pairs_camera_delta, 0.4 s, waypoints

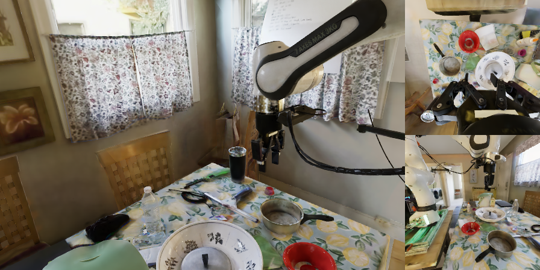R 201 93 745, 8 96 28, -72 25 -65, 67. Camera 707, -6 -93 -36

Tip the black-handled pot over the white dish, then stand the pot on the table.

position x=+21 y=+53 z=+58 rotation rx=+4.9 ry=-1.8 rz=-3.5 grip=-1
